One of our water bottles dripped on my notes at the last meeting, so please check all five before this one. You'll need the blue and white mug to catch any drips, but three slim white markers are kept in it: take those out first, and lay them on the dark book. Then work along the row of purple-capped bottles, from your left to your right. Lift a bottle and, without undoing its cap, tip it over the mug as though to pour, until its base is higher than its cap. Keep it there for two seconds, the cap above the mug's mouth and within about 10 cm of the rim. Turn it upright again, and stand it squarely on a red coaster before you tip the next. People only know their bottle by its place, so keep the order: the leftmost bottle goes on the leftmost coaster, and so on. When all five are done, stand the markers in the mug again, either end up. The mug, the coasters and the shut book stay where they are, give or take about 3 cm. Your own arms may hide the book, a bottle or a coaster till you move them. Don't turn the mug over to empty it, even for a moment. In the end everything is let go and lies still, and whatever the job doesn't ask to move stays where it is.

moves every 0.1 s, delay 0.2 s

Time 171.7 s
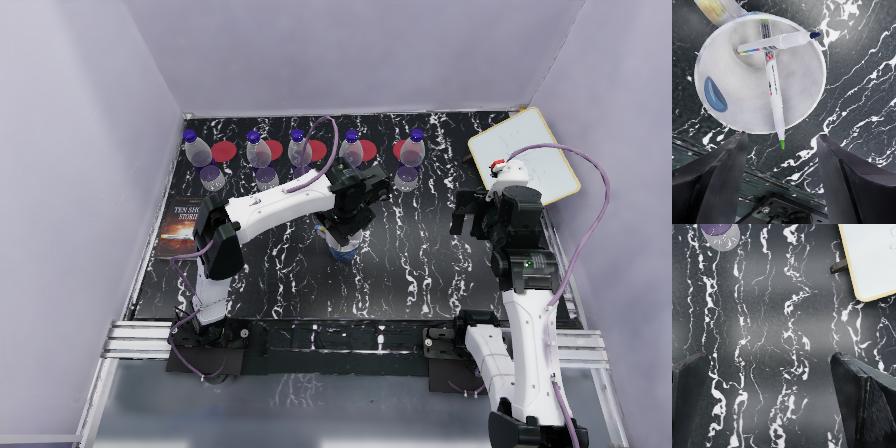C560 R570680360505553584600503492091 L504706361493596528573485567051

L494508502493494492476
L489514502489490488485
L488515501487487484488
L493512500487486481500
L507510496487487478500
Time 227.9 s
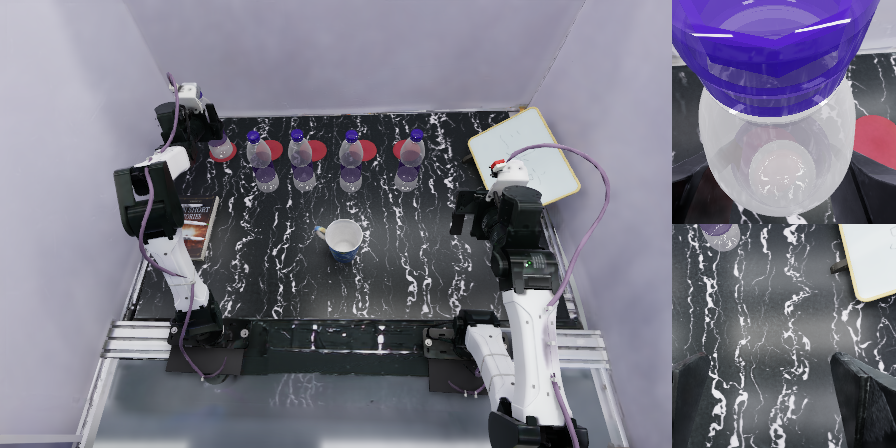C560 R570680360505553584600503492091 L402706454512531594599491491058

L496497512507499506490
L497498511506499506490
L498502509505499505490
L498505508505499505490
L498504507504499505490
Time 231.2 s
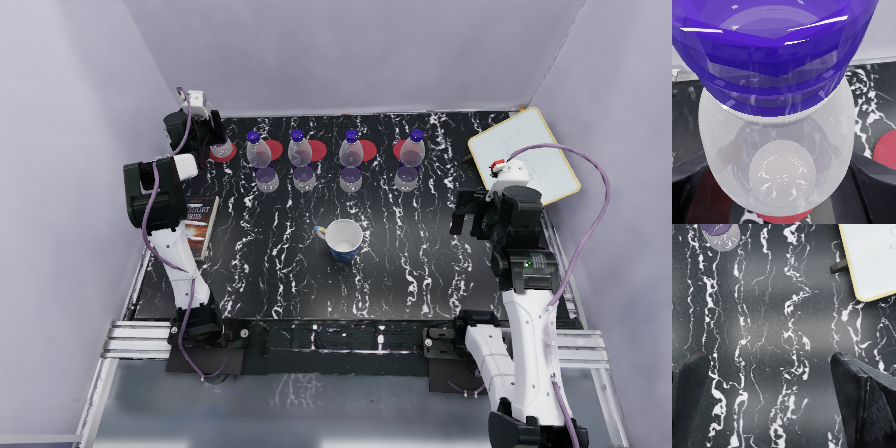C560 R570680360505553584600503492091 L401713458508524597600498492058

L500503499500500500531
L500512496496500499500
L501518494493500499500
L501519494492500498500
L501519494492500498500
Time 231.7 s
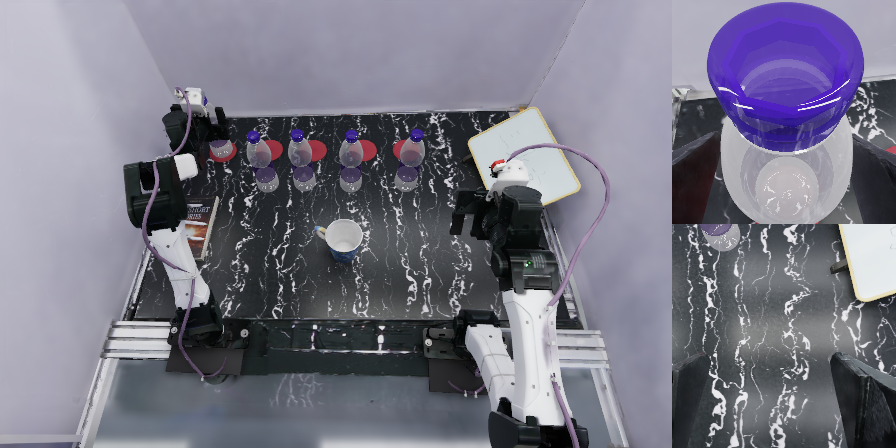C560 R570680360505553584600503492091 L400709460508517598600500492090

L501518494493500499500
L501514495494500499500
L500510496496500499500
L500505499
hold
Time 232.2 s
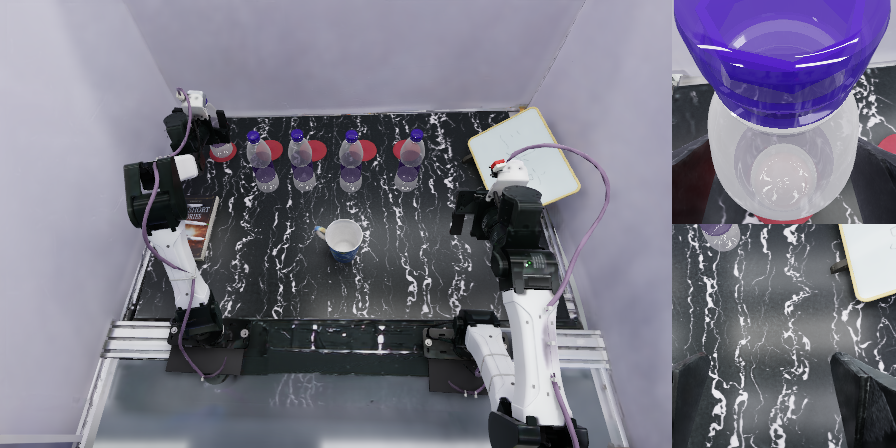C560 R570680360505553584600503492091 L401713458508523597600498492090

hold
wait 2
L498496489
L497492477
L497487464
L496469460505502501500
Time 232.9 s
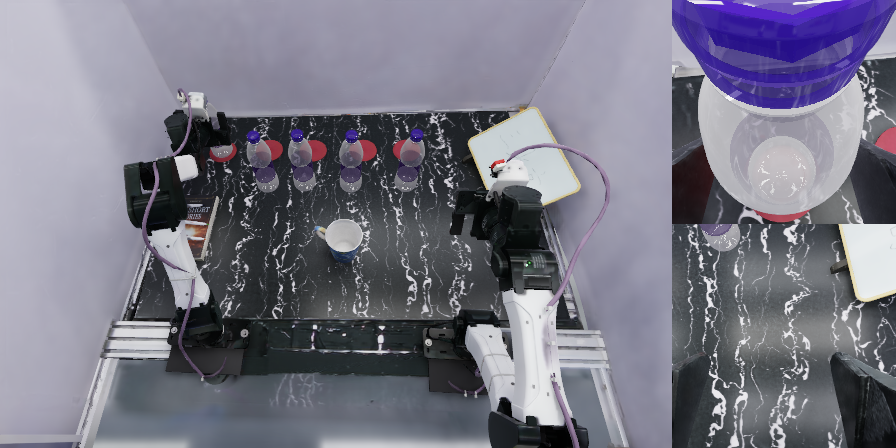C560 R570680360505553584600503492091 L401718455509528596600496492090

L494454461509502502500
L496456475510502502500
L506464476508504502500
L517474474506505502500
L523480465504506502500
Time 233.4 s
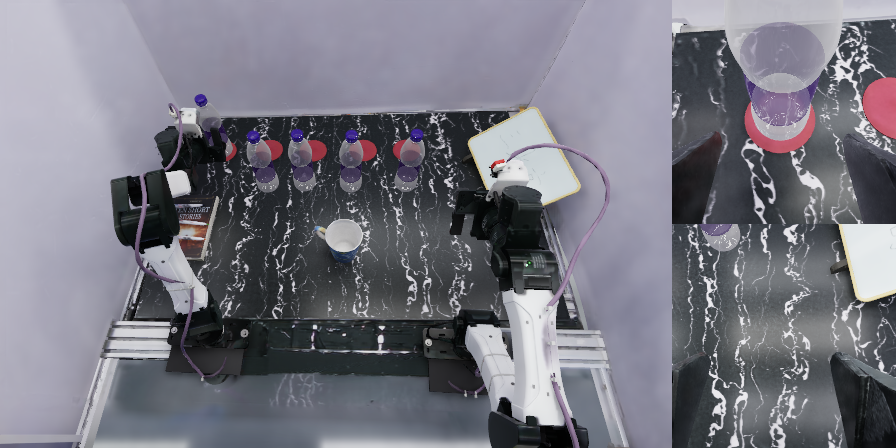C560 R570680360505553584600503492091 L399712440508528596600496493090

L521478472505505502500
L523475474506506502500
L525478472506505502500
L528483465504505501500
L524482472505505501500
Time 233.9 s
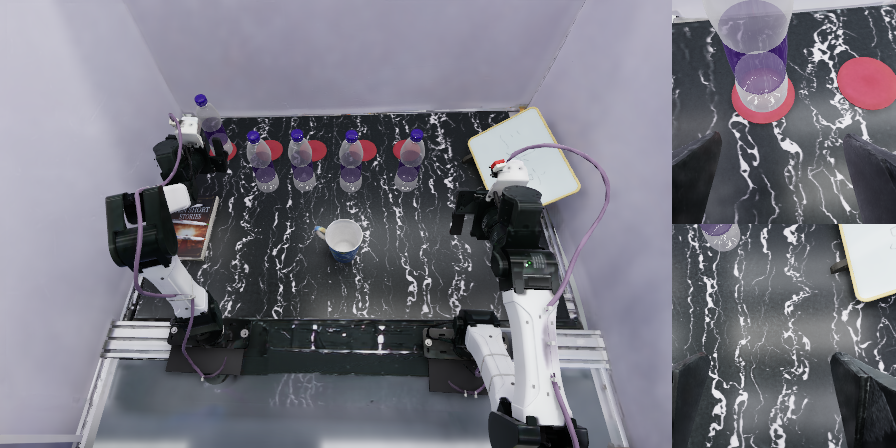C560 R570680360505553584600503492091 L406710427511529595599496489090

L525481476506504501500
L527486475504503501500
L534492470503503501500
L526490477504502501500
L526491483504501500500
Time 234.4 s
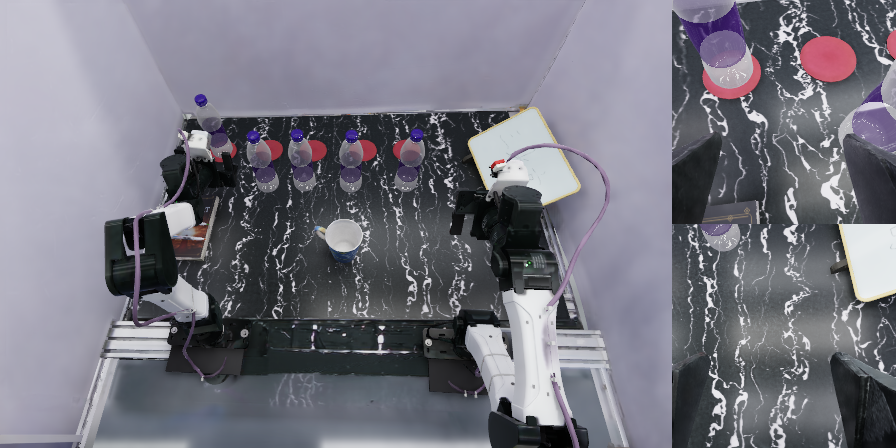C560 R570680360505553584600503492091 L417708415517527595598497483090

L525495489503500499500
L529498490502501499500
L526495492503500499500
L518490496505499498500
L511489498505498498500
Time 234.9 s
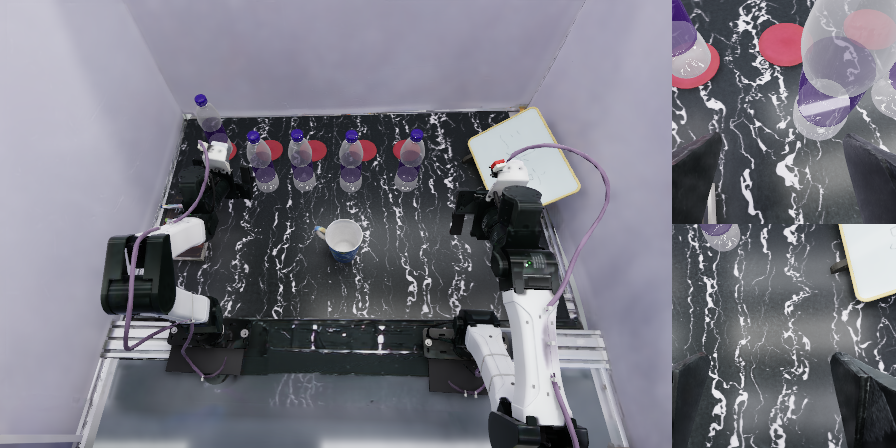C560 R570680360505553584600503492091 L428709408522528593597499478090

L509489499505498498500
L509488500505498498500
L510487500505499498500
L510488500505499498500
L509488499505499498500
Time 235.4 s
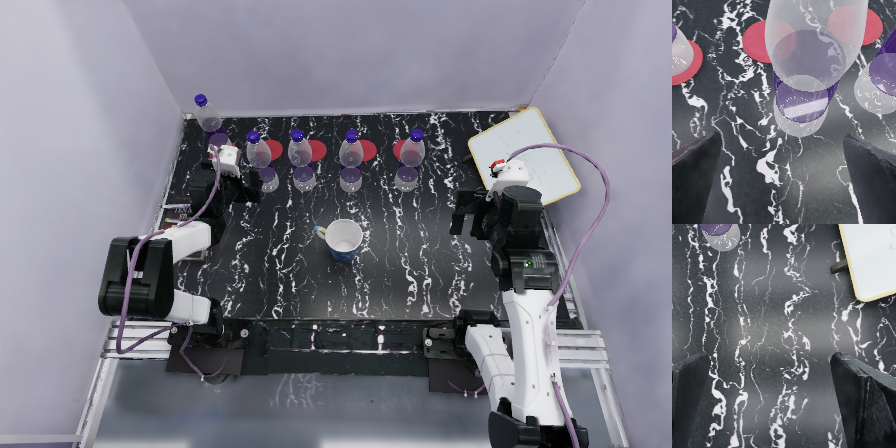C560 R570680360505553584600503492091 L433710406522528593597499477090

L510489499505499498500
L508488499505499498500
L505487501505499498500
L502487502505499498500
L501488502505499498500
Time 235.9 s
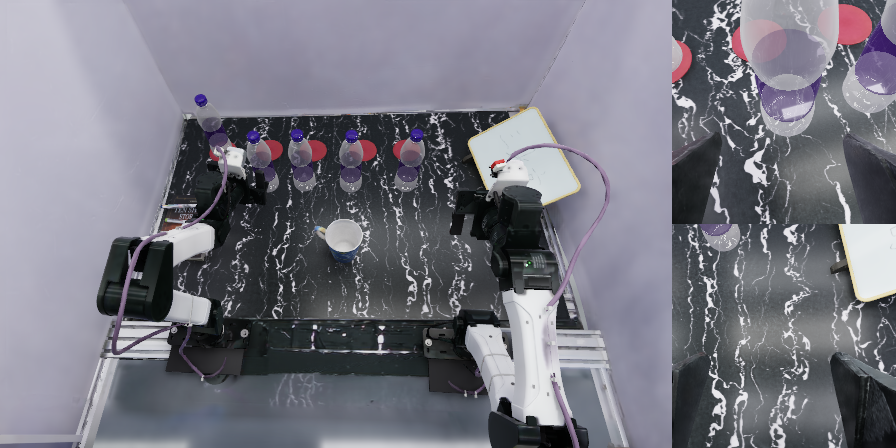C560 R570680360505553584600503492091 L436710405522528593597499477090

L501488502505499498500
L501488502505499498500
L501489502504499498500
L501492501503500498500
L501496501
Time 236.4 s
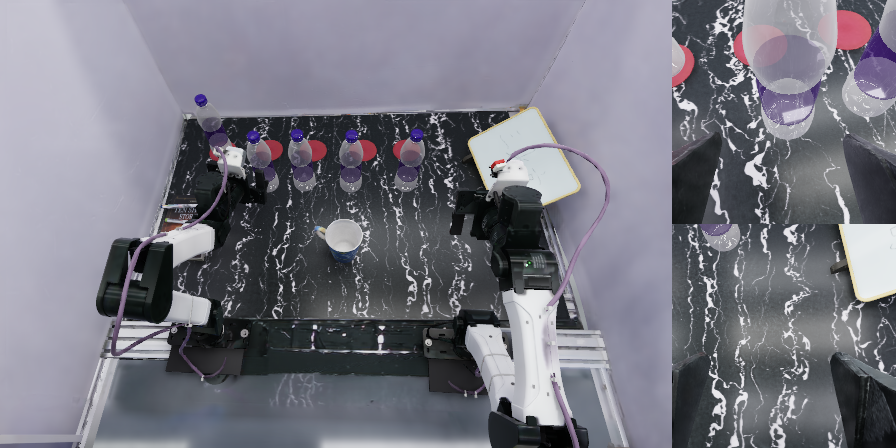C560 R570680360505553584600503492091 L436708406522525594597499478090

hold
hold
L501502499
L501502499
L501502499
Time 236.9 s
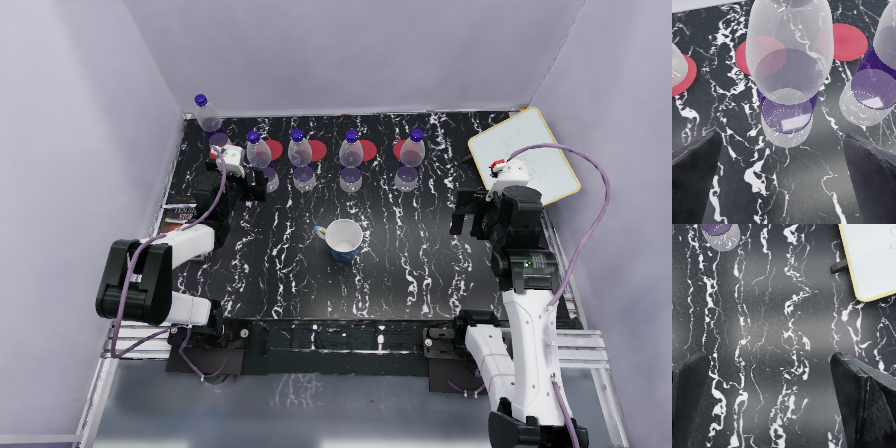C560 R570680360505553584600503492091 L436707406522523595597498478090

L500502500
L501502499
L501502499
L500502500
L501502500
L503505504
L506508509
L509512522
L511510531
L509500536504499500500
L507488536507498499500
L504483533508497499500
L503485530507497499500
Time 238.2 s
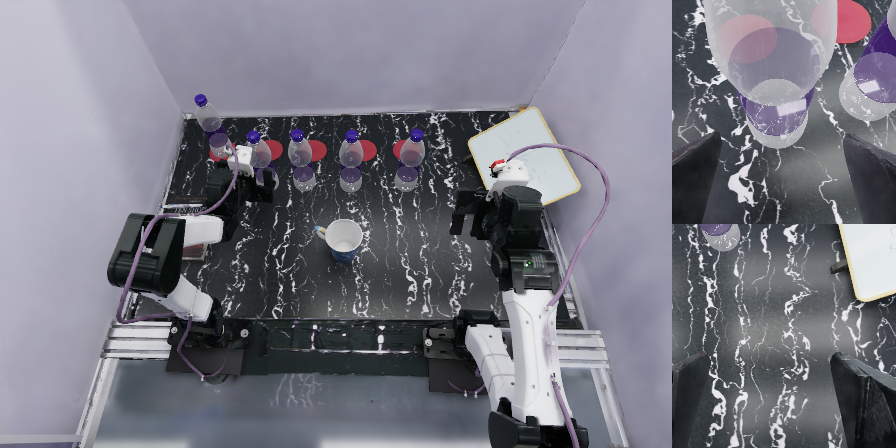C560 R570680360505553584600503492091 L440716412524529593597497476090

L502488526506497500500
L502490522505498500500
L501489520505498500500
L501489520505498500500
L501489520505498500500
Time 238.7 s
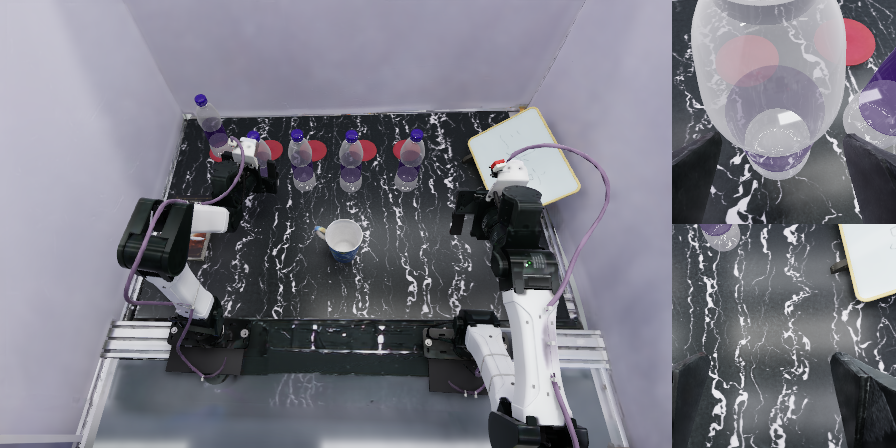C560 R570680360505553584600503492091 L441716419524527593597498476090

L501490519504498500500
L501490517504498500500
L501489514504498500500
L500489512504498500500
L499490510504498500500
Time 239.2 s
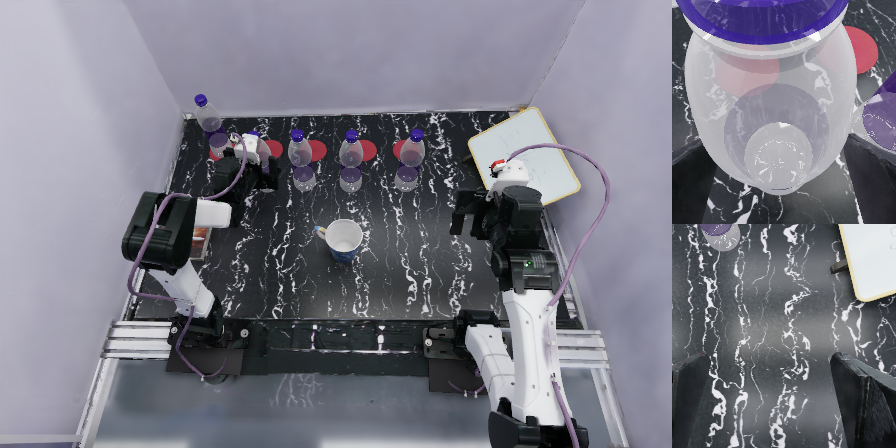C560 R570680360505553584600503492091 L442716422524526594597498476090

L499490510504498500500
L499490511504498500500
L499491509503498500500
L499493506
L500496502
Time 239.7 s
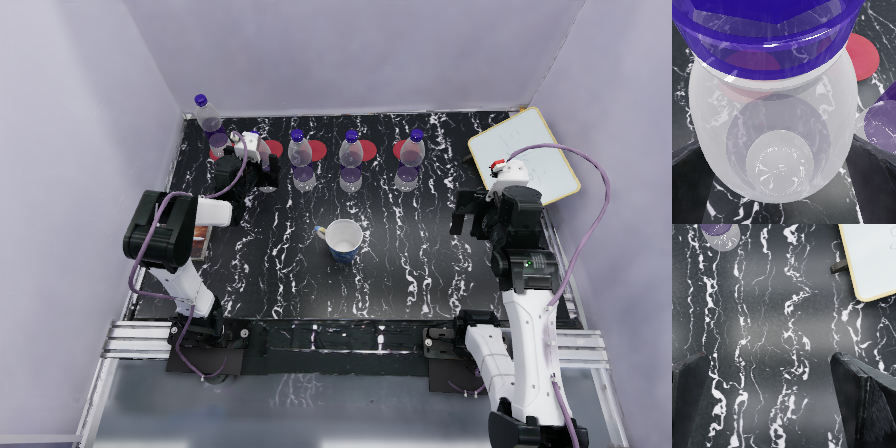C560 R570680360505553584600503492091 L442714424523524594597498477090

hold
hold
hold
hold
hold
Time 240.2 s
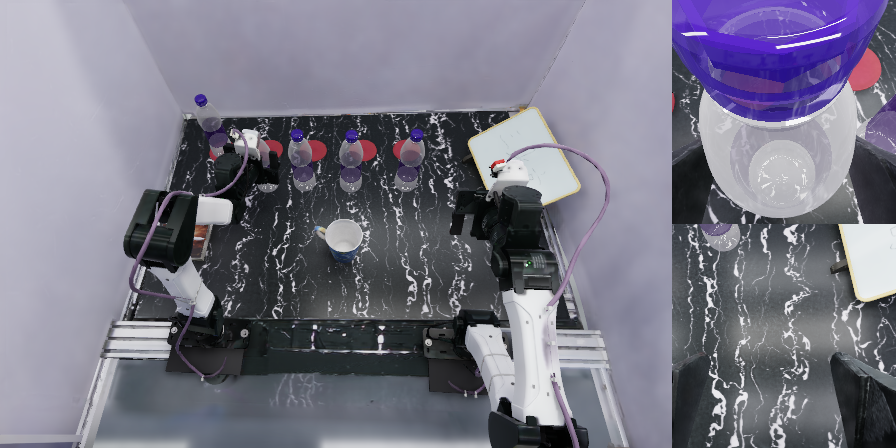C560 R570680360505553584600503492091 L442714424522523595598498478090

L500500500500500500460
L500500500500500500460
L500500500500500500460
L500500500500500500460
L500500500500500500460
L500500500500500500460
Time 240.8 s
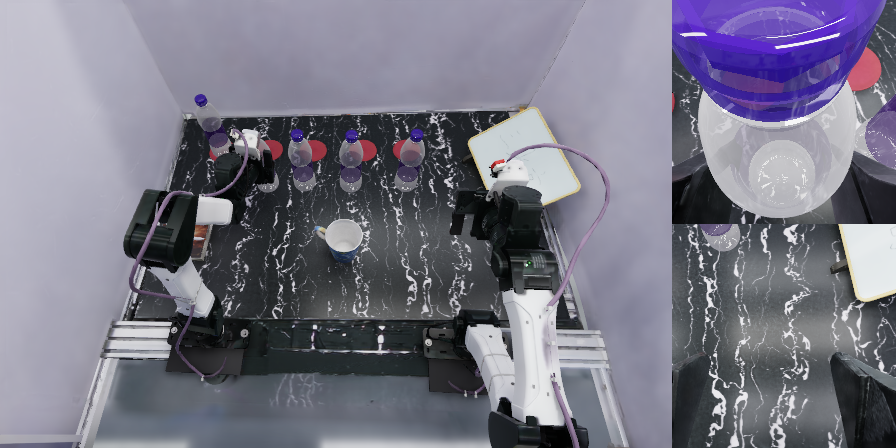C560 R570680360505553584600503492091 L442714424522523595598498478059

L500488500
L500477500
L500464498498501497490
L501452496497501494490
L505447487495502488490
L510444481494503482490
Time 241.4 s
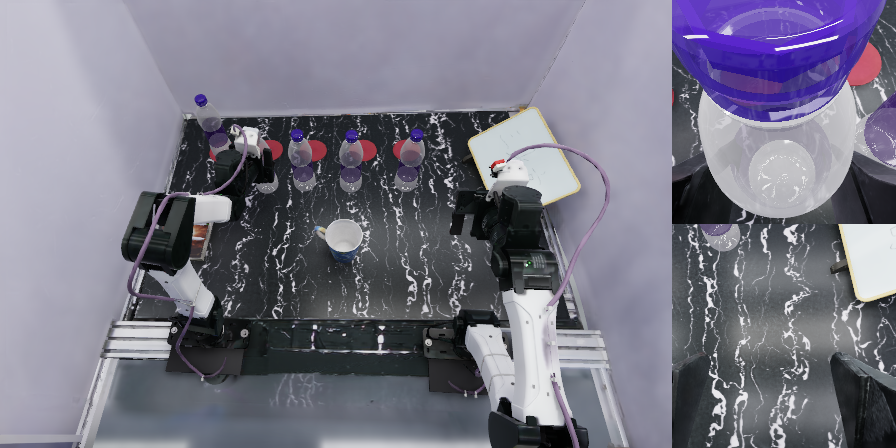C560 R570680360505553584600503492091 L442712423521531593598497478059

L517449471493504479490
L522456465492504479490
L522463466493503481490
L526464466493504482490
L530463466494504483490
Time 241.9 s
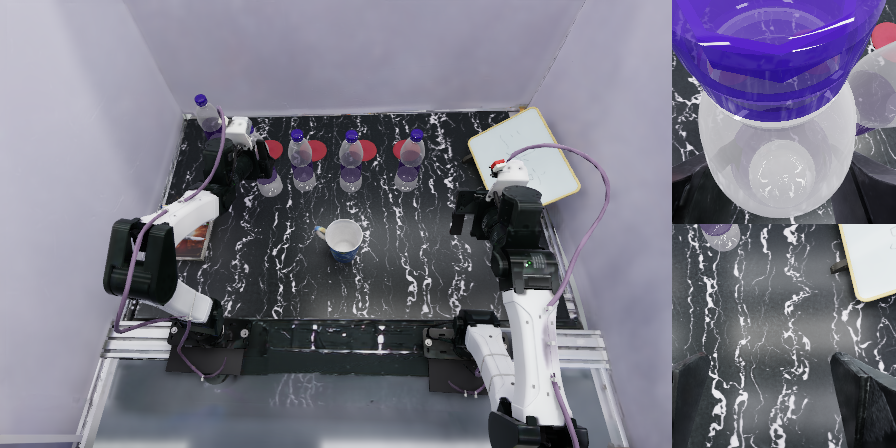C560 R570680360505553584600503492091 L446701413528539588595477480059

L531462465494504483490
L524463475498503485490
L524463476498502485490
L526464475497502485490
L532463471495502484490
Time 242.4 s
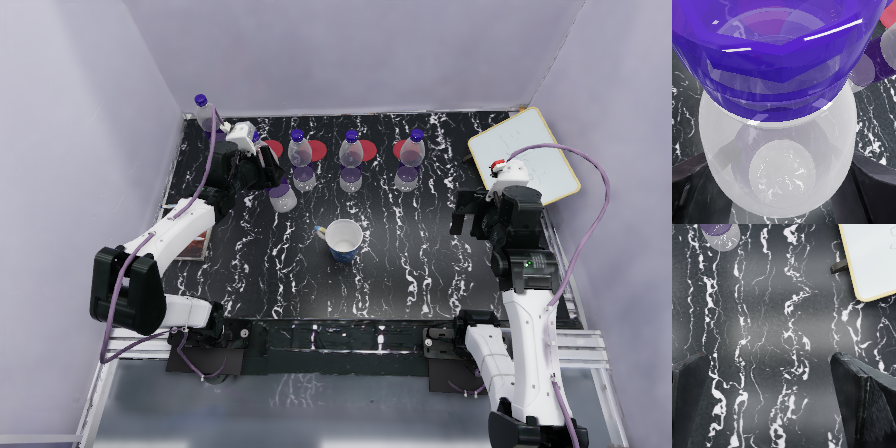C560 R570680360505553584600503492091 L455696400537546581590461481059

L526464477498501486490
L525464479498500486490
L526467479497499486490
L532468474495499485490
L526469480497499486490
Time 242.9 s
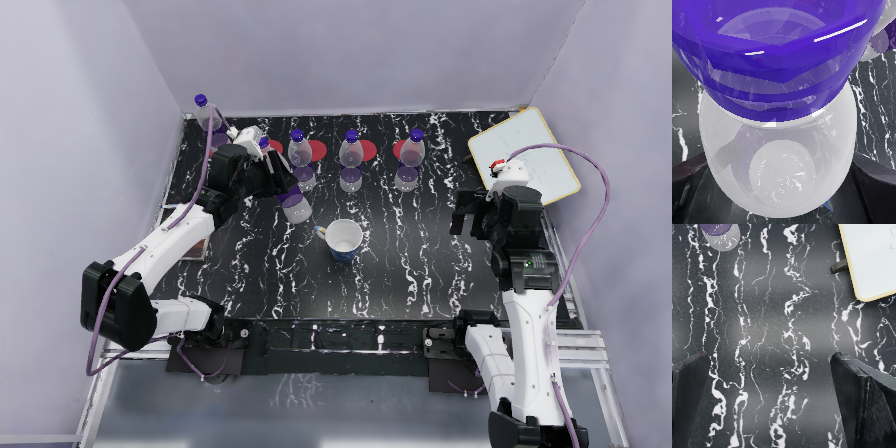C560 R570680360505553584600503492091 L465692389544551574585450483059

L526468480497499485490
L526469481496498485490
L533469477494498483490
L529469481496499485490
L529470482495498484490
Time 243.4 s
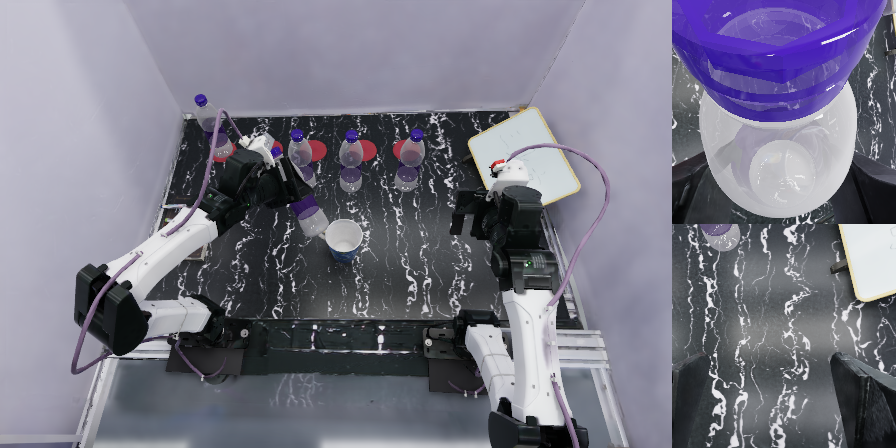C560 R570680360505553584600503492091 L476689378551555566579440488059

L529472483494497483490
L536473479493497482490
L530475484495498484490
L530478485493498484490
L531481486491497483490
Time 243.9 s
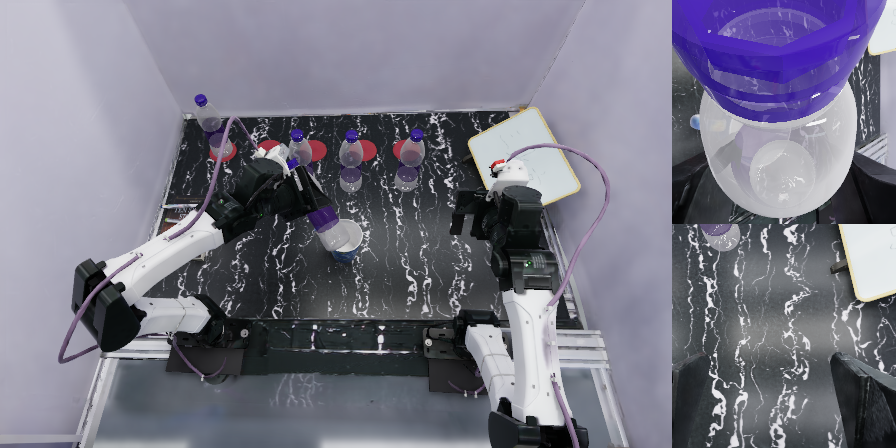C560 R570680360505553584600503492091 L488687368558556559572431494059

L536482484490497482490
L542484478488499480490
L543484478487498478490
L537481485489497479490
L538484484487497477490
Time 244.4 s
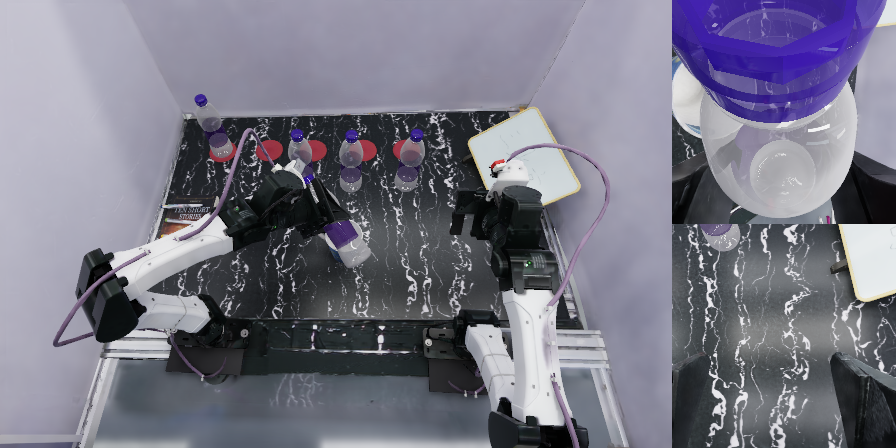C560 R570680360505553584600503492091 L498689359563559550565425507059

L537488483486497477490
L531489486488498479490
L529493484486499480490
L525492486486499480490
L525490487487499479490
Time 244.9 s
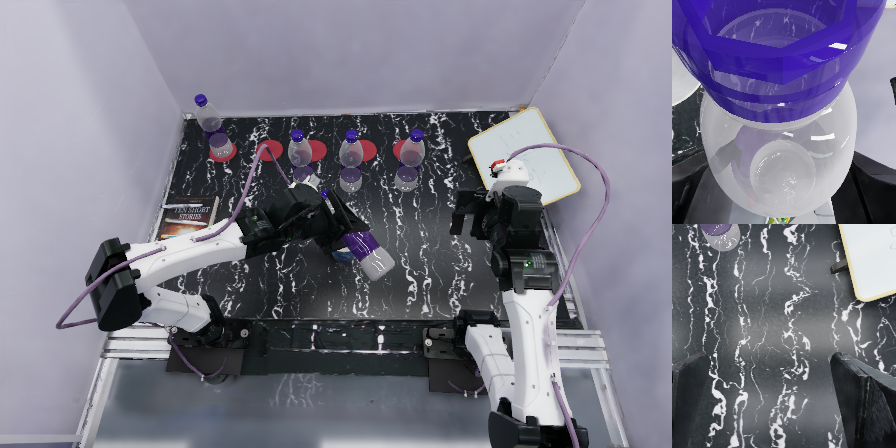C560 R570680360505553584600503492091 L508691352570558542554419521059

L521488489490500482490
L519486490490501482490
L517484492491501482490
L516485492490501482490
L515487491490501483490
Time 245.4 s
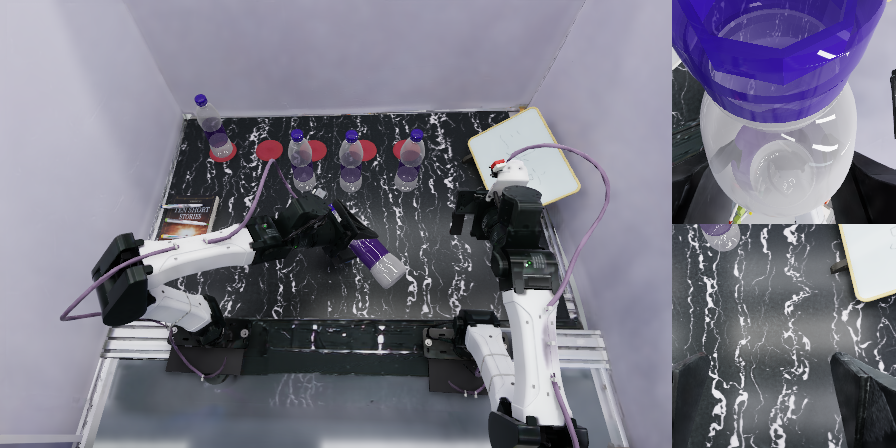C560 R570680360505553584600503492091 L513693349575556536545417534059

L514486491492501484490
L514486491489502481490
L514485490485502479490
L512485492486502480490
L510482495488501481490
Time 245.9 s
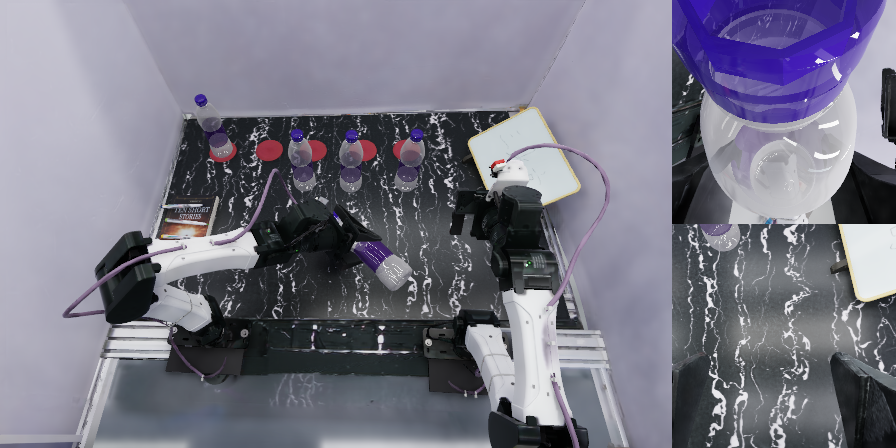C560 R570680360505553584600503492091 L515695346579553530537419545059

L508478498490501482490
L507476500493501484490
L506478501496501486490
L505480500498502488490
L504482499499502489490
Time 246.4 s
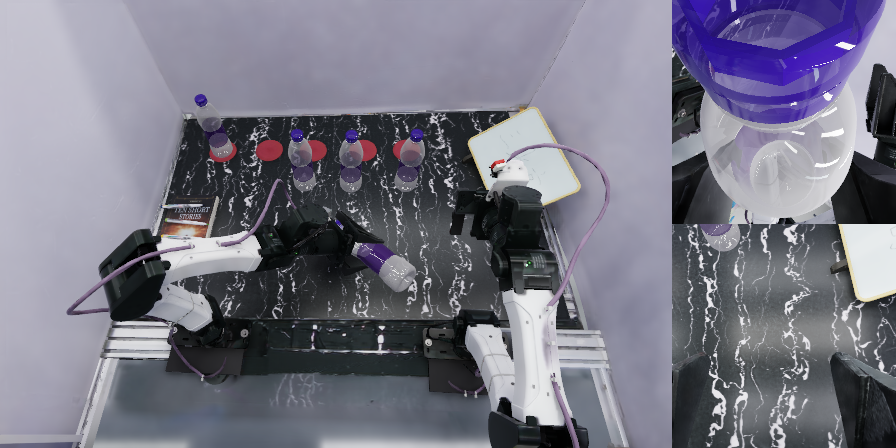C560 R570680360505553584600503492091 L516695345583549525529422555059

L503483499500502490490
L503484500500502491490
L503484500501501492490
L504484501502501493490
L503486500502501494490
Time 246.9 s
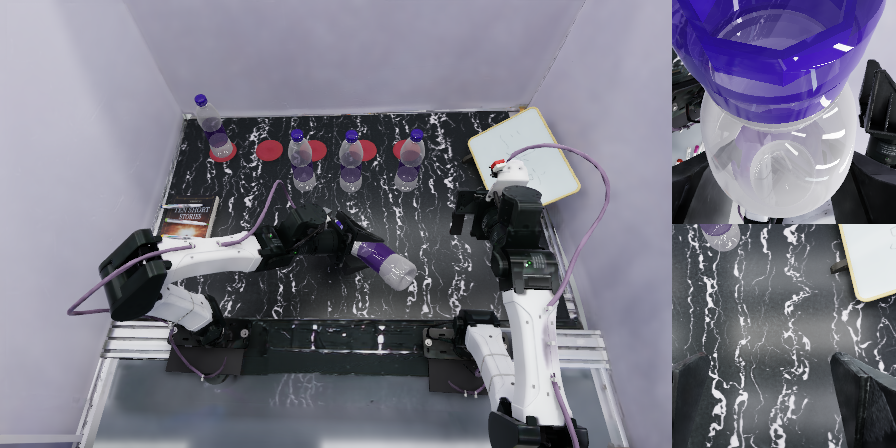C560 R570680360505553584600503492091 L517694345585547523527422557059

L502490500502501496490
L500494500
L499497501
hold
hold
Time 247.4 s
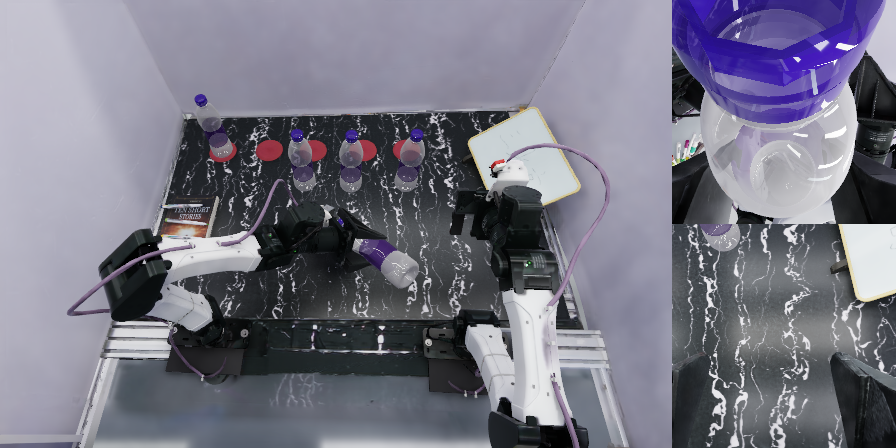C560 R570680360505553584600503492091 L518691345588542522523420556059

hold
hold
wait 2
L500502500
L500502500
L500502500
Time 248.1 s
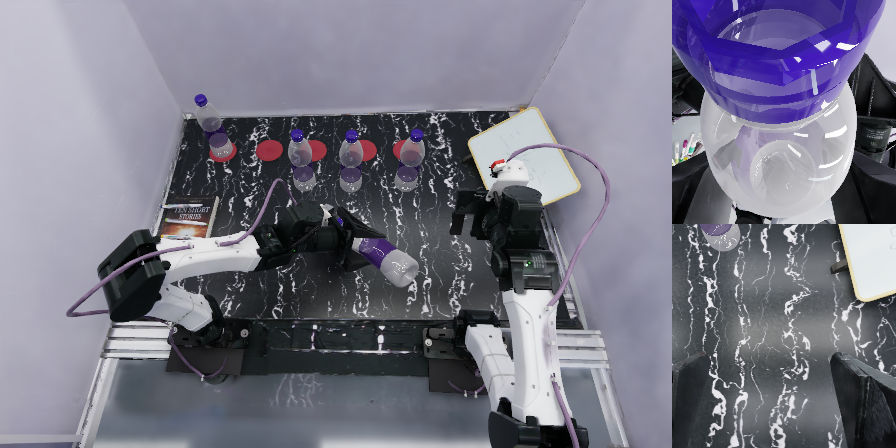C560 R570680360505553584600503492091 L517690345588541523523420555058

L500503500
L500502500
L500502500
L500502500
L500502500
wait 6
L501500500503500502490
L501500499505500504490
L500497501511501508490
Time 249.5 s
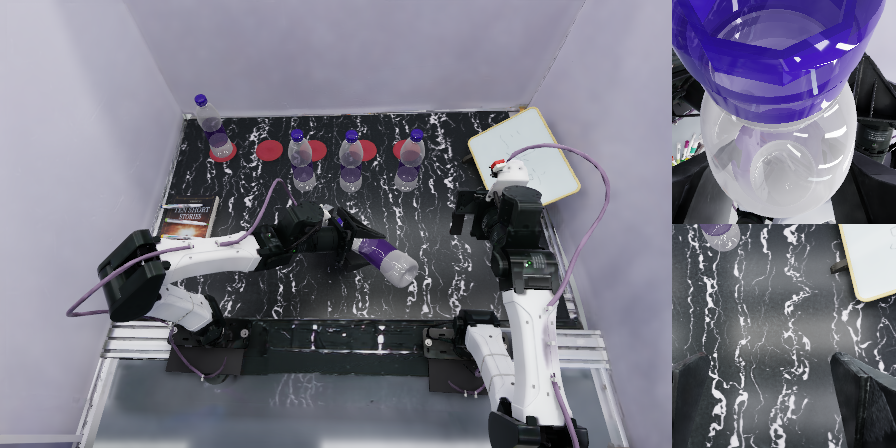C560 R570680360505553584600503492091 L517691345588542523524420555059

L499492502517502511490
L495484507521503513490
L491478512524504514490
L481476520525503515490
L474480524525503517490
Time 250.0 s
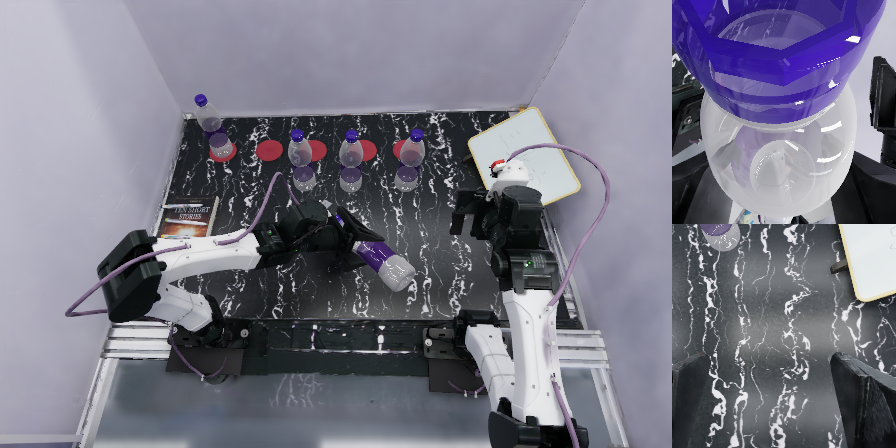C560 R570680360505553584600503492091 L516692346582550529537417542059

L466484529523502517490
L462487532522501518490
L468490525517502515490
L469490523516502514490
L468489523515503513490
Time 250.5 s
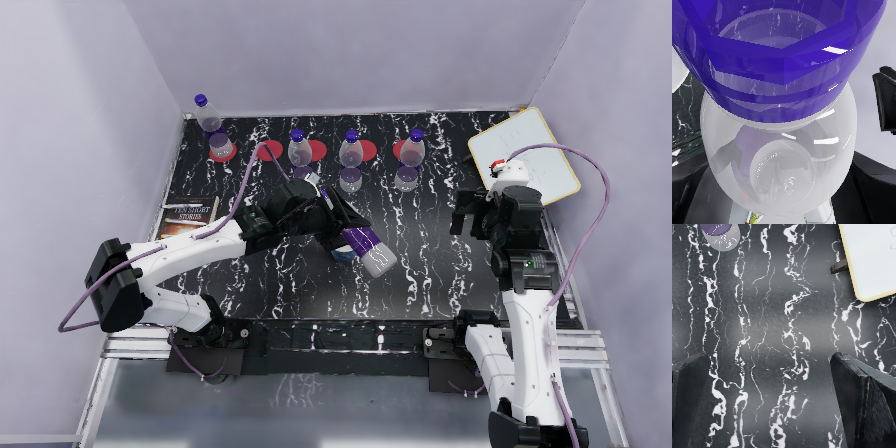C560 R570680360505553584600503492091 L505687356572556542553417519059

L466487525516502512490
L464485528516502511490
L465485527516502511490
L465486527515503511490
L475488519511504509490
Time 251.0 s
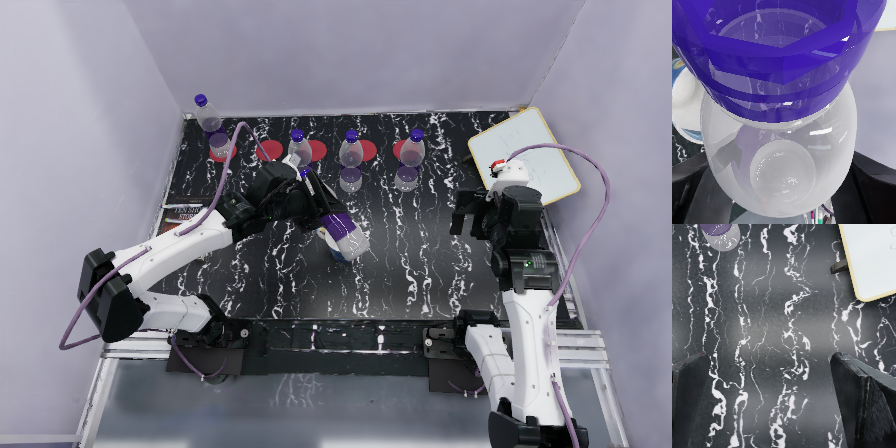C560 R570680360505553584600503492091 L492687367562558552565424506059

L476489519511504508490
L475489520511505508490
L471489524512504508490
L477488520510504506490
L478487521510504506490
